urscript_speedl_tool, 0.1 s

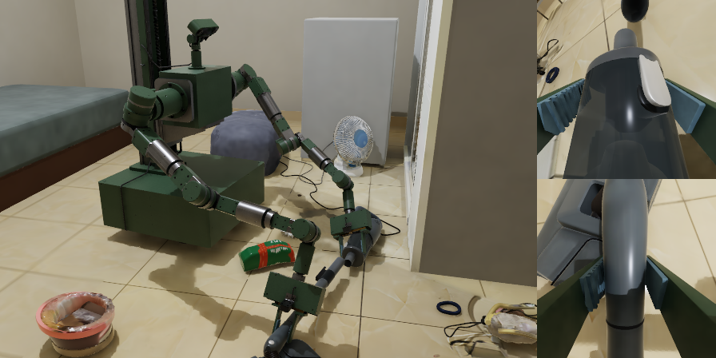R 38 828 1048, -28 85 -44, -89 -6 46, 38. L 316 860 1562, 0 66 -75, -82 43 38, 80. Base. Camera 918, 0 34 94, 100 0 0

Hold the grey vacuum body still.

speedl(in_tool([-0.008, 0.001, 0.000, 0.00, 0.00, 0.00]), a=5) # right
rq_move(203) # right
speedl(in_tool([0.006, 0.000, -0.012, 0.00, 0.00, 0.00]), a=5) # left
rq_move(78) # left
set_base([0.000, 0.000, 0.00])
